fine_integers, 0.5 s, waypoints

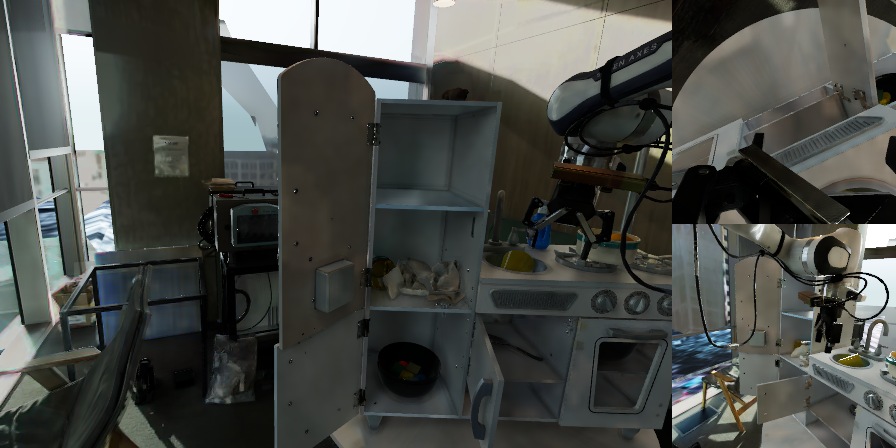R 482 -206 79, 3 13 -99, 77 63 11, 89. Camera 37 502 293, 88 -41 -23, -42 -91 3
48236,-20563,7879,-13321,-28126,-2007,8872

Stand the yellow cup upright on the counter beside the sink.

62444,-31312,7298,-15518,-26694,-3382,8872
